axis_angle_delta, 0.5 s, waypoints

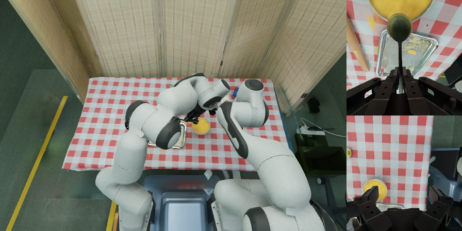R 330 -244 309, 0 0 -100, -100 -2 0, 85. L 458 -25 152, -14 54 -83, -98 -20 4, 5. Camera -182 40 1256, 51 1 -86, 2 -100 0

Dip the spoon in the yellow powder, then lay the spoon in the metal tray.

left position: 0.0 -3.0 -2.7; rotation: 0.87 -0.13 -0.48 7.9; gripper: 0.0
